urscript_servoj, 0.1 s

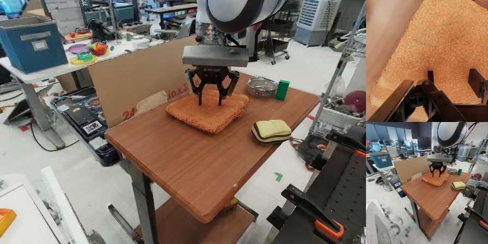R joints 3 36 3 -107 -6 142 61, 633 69 36, -1 -1 -100, 78 62 -1, 50. Camera 287 476 343, 61 -54 -58, -66 -75 -1
servoj([0.0586, 0.6238, 0.0525, -1.8605, -0.0971, 2.4725, 1.0651])
rq_move(109)

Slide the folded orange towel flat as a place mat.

servoj([0.0226, 0.5570, 0.0577, -1.9897, -0.0933, 2.5467, 1.0103])
rq_move(108)
